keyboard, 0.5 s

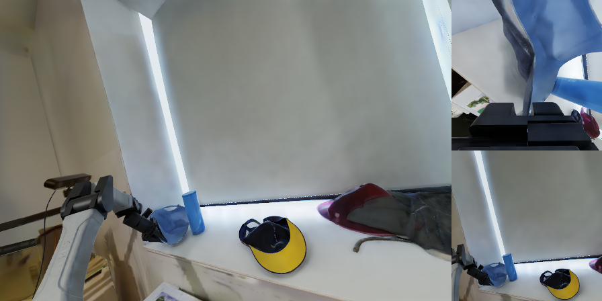R -384 315 708, 45 79 41, 78 -58 26, 5. Camera 354, 1 -2 100, 96 26 0

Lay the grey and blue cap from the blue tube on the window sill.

> a10 r11 s7 z32
